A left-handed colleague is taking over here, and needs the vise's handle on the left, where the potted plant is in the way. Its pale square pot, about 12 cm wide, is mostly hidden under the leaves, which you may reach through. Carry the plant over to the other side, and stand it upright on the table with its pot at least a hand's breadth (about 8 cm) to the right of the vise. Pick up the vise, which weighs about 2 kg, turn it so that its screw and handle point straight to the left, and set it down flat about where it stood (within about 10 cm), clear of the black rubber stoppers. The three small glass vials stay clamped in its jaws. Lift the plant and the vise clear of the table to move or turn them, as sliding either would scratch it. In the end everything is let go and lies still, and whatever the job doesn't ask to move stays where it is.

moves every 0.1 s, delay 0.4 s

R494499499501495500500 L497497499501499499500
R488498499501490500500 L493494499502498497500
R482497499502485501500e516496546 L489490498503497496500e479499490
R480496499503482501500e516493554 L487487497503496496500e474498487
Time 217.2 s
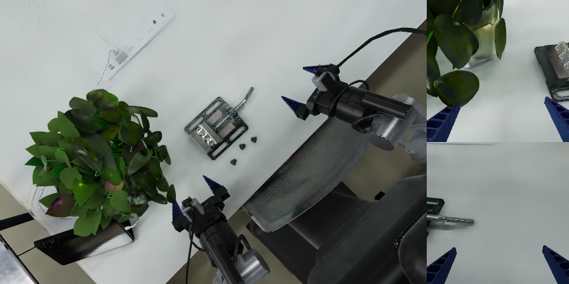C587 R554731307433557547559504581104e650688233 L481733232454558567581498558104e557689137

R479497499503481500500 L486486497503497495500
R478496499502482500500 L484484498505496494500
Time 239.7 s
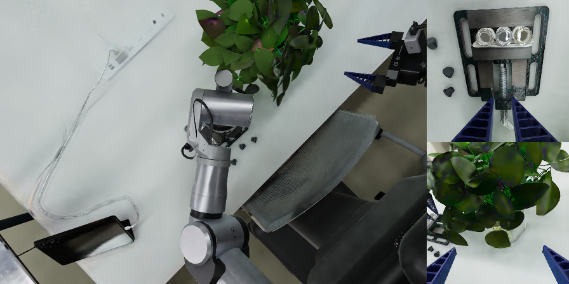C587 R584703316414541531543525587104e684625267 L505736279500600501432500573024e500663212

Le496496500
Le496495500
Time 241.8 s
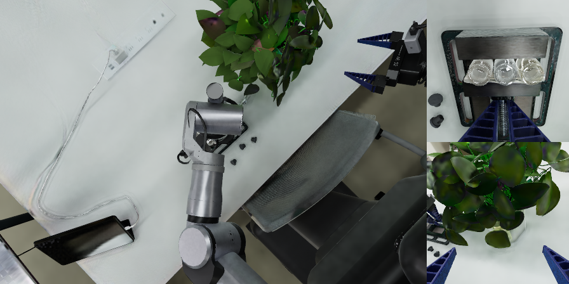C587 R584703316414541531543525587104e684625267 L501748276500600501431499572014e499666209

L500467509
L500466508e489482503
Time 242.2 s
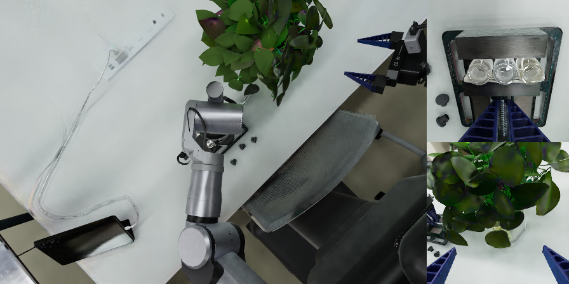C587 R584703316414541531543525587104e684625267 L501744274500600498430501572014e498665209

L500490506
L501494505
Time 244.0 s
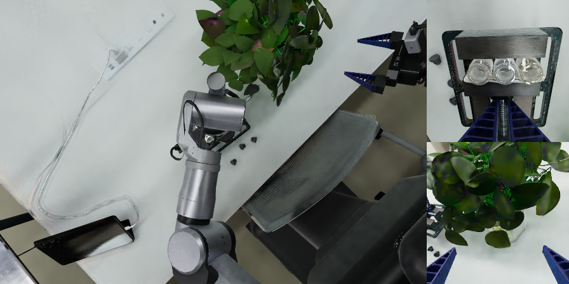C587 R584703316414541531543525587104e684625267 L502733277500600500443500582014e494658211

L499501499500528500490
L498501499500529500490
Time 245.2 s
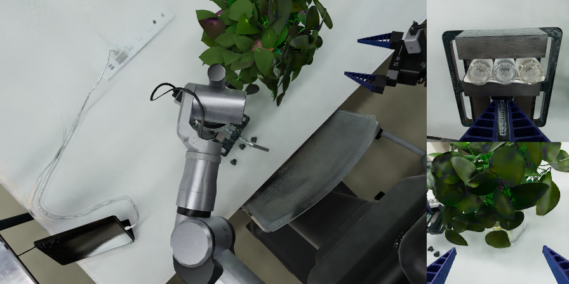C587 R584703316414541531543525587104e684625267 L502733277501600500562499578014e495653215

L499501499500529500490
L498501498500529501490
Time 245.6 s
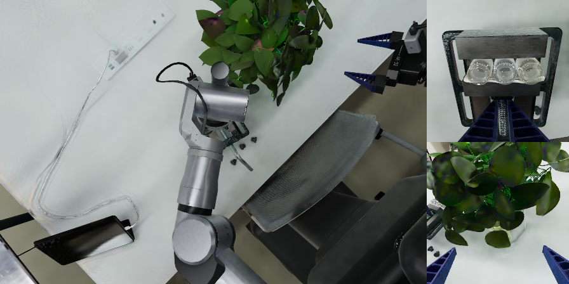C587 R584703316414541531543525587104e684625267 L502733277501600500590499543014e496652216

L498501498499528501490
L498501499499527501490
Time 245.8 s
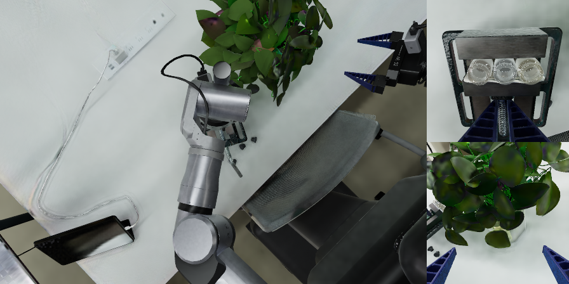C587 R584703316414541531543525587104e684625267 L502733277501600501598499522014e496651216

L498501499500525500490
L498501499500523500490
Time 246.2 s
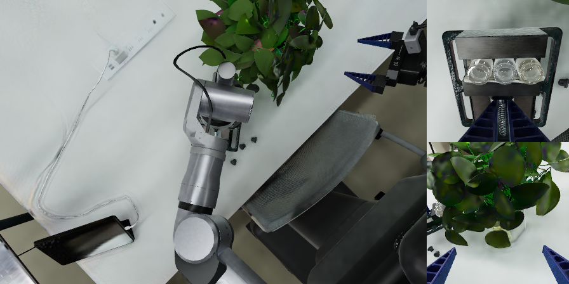C587 R584703316414541531543525587104e684625267 L502733277501600500598499478014e496650216

L495509500500517501490
L493511500500515501490
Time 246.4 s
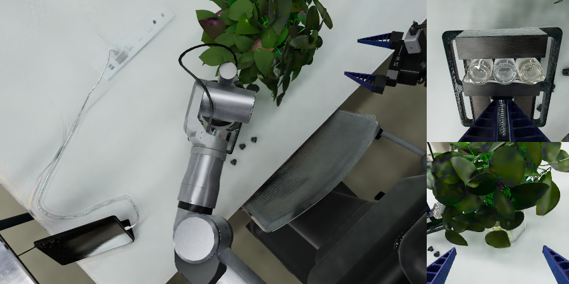C587 R584703316414541531543525587104e684625267 L502733277501600500592499461014e495650216

L493515499499512501490
L493517499499509501490
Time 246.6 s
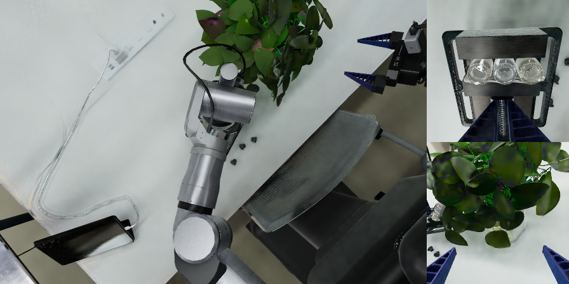C587 R584703316414541531543525587104e684625267 L501734277501600500585499448014e495650216

L495517498499506500490
L495516497499505500490
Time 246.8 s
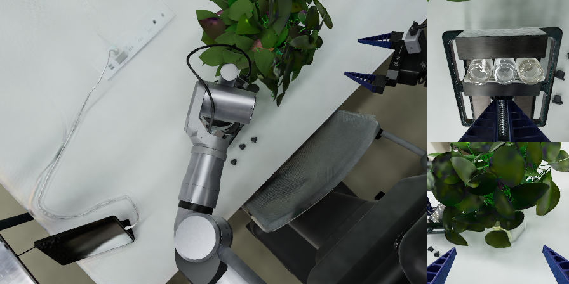C587 R584703316414541531543525587104e684625267 L501735278501600501578500438014e496651217

L496515497
L497514497
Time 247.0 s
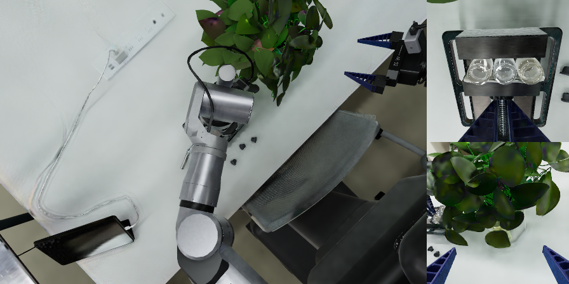C587 R584703316414541531543525587104e684625267 L500739278501600501573500431014e497652217

L497510497
L497508497
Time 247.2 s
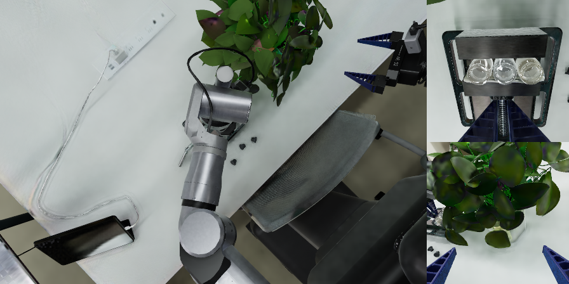C587 R584703316414541531543525587104e684625267 L500741278501600501571500429014e498653217

L497508497
L498507497
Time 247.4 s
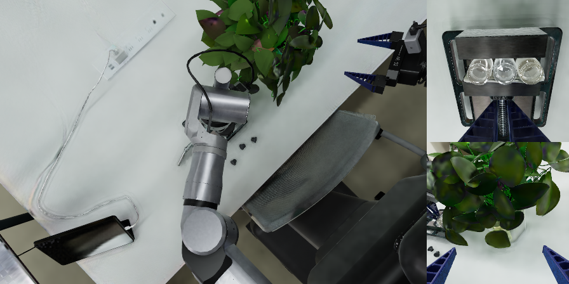C587 R584703316414541531543525587104e684625267 L500744278501600501570500429014e499654218

L497506496
L497506496
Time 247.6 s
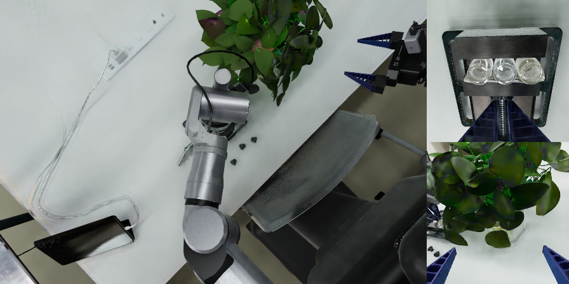C587 R584703316414541531543525587104e684625267 L499745278501600500570500429014e500654218

L498507495
L498507494
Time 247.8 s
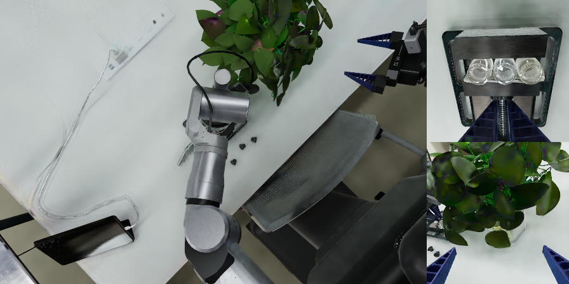C587 R584703316414541531543525587104e684625267 L500746278501600500570499429014e500655218

L498505495499500501522
L498503497499500501522
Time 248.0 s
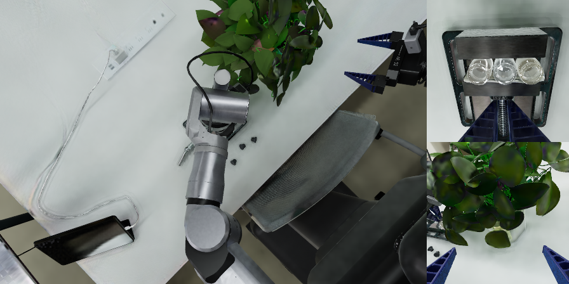C587 R584703316414541531543525587104e684625267 L499746278501600501570500429014e500655218

L498504496499499501516
L498506494
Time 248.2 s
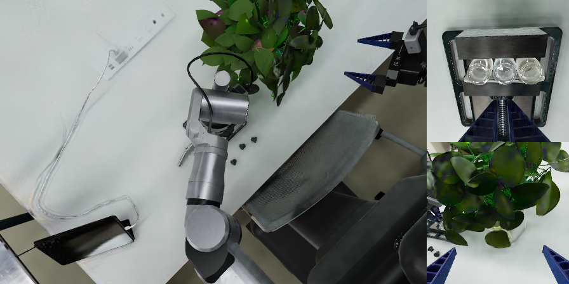C587 R584703316414541531543525587104e684625267 L499748278501600500570499429014e500656218

L498506493
L498506493
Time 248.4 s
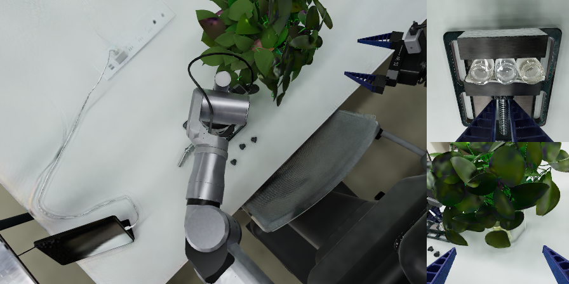C587 R584703316414541531543525587104e684625267 L499747278501600501570500429032e500655218

L498505495
L499503497
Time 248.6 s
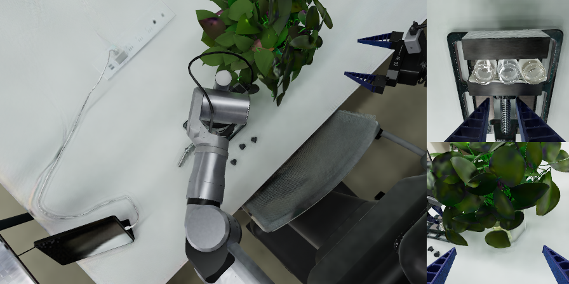C587 R584703316414541531543525587104e684625267 L499747279500600501571501429034e500655218

L500502498
L500502498
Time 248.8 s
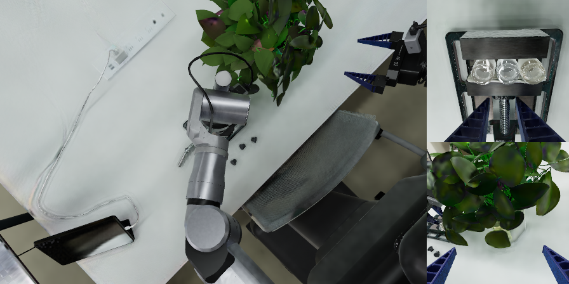C587 R584703316414541531543525587104e684625267 L499747278500600501571500429034e500656218

L500502498
L500502498
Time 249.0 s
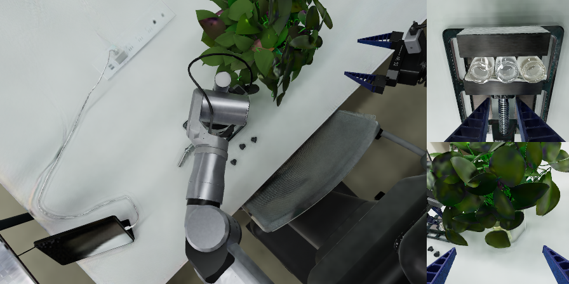C587 R584703316414541531543525587104e684625267 L499748277500600500571500429034e500656218

L500502498
L500502498
L500502498
L499489497
L498475496
L496464492503498497523
L496460486507495493523
L494467480509492492540
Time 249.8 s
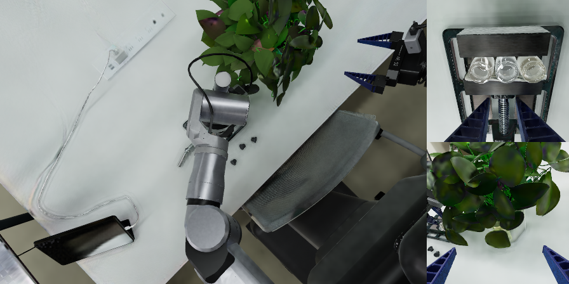C587 R584703316414541531543525587104e684625267 L499747276500600499571500430034e499655217

L495474479510492491530
L497481481509493492535
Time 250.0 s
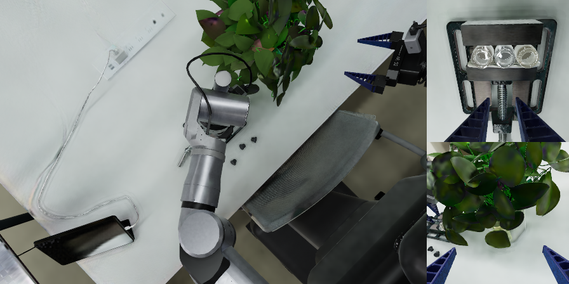C587 R584703316414541531543525587104e684625267 L498739275501600501572500431044e493652213

L497484484508494494521
L500492491504497496510
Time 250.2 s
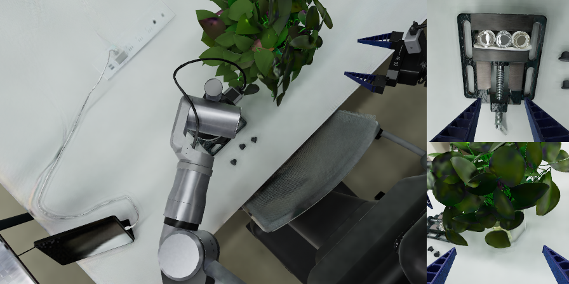C587 R584703316414541531543525587104e684625267 L496732271506599508577500436068e486650204

L501498497
L502499501
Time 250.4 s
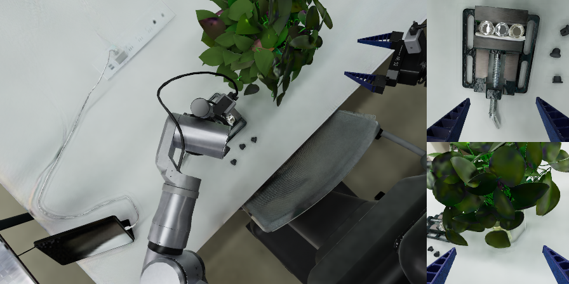C587 R584703316414541531543525587104e684625267 L494727267511598515580500440093e480649195

hold
hold
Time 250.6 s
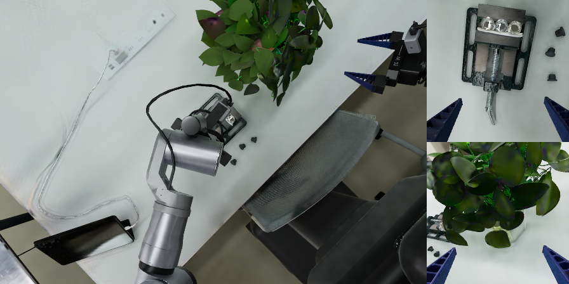C587 R584703316414541531543525587104e684625267 L494725265514597519582500442103e478649190

hold
hold
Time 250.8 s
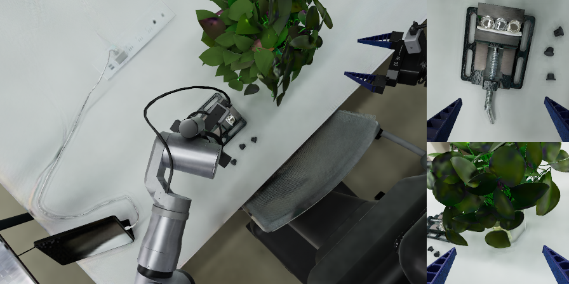C587 R584703316414541531543525587104e684625267 L494725265514597519582499442103e478649190

hold
hold
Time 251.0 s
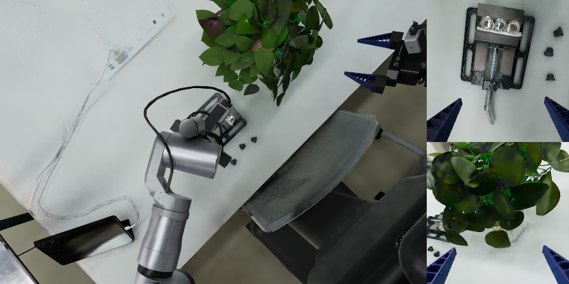C587 R584703316414541531543525587104e684625267 L494725265514597519582499442103e478649190

hold
hold
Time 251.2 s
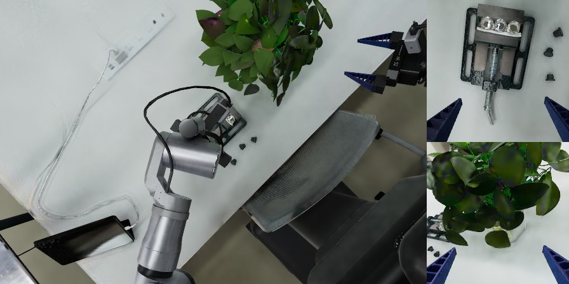C587 R584703316414541531543525587104e684625267 L494725265514597519582499442103e478649190

hold
hold
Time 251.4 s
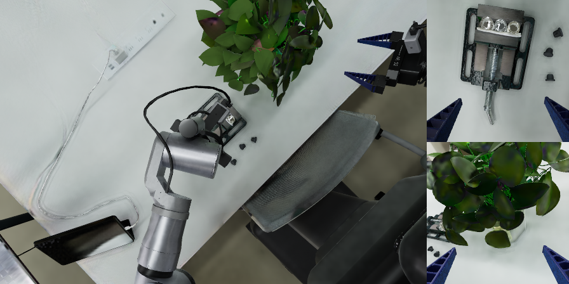C587 R584703316414541531543525587104e684625267 L494725265514597519582499442103e478649190

hold
hold
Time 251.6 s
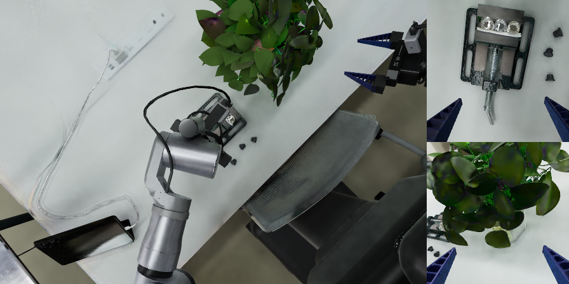C587 R584703316414541531543525587104e684625267 L494725265514597519582499442103e478649190

hold
hold
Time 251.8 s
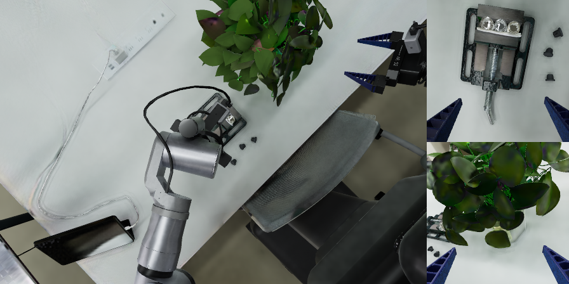C587 R584703316414541531543525587104e684625267 L494725265514597519582499442103e478649190

done
